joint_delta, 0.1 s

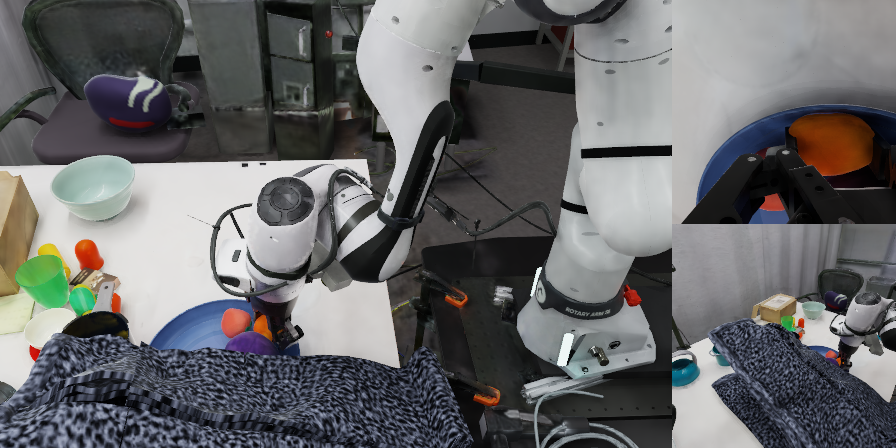R joints -10 17 9 -141 -47 161 8, 494 2 31, 14 -19 -97, -56 79 -24, 52. Camera 402 586 779, -2 -75 -66, -100 3 0

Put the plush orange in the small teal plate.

R496484509494517490486460
